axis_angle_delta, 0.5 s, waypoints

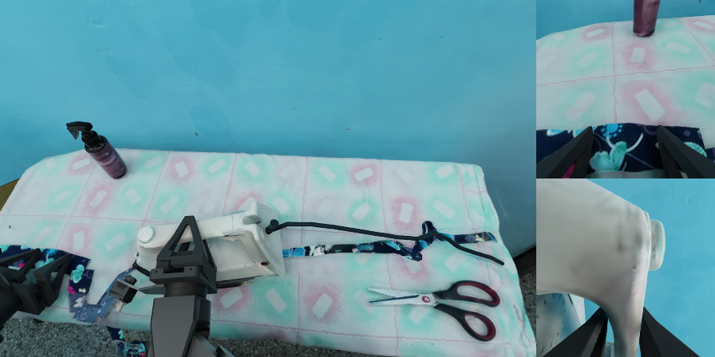R 421 6 115, 99 12 0, -1 4 100, 26. L 388 299 12, 87 -9 -48, -11 -99 -1, 61. Camera 239 -159 560, 52 10 -85, 8 -99 -7

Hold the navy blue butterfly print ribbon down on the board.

right position: -0.8 2.6 0.0; rotation: 0.17 0.14 0.98 2.5; gripper: 0.0
left position: -0.1 -0.1 -0.4; rotation: -0.37 0.89 -0.28 1.0; gripper: 6.1
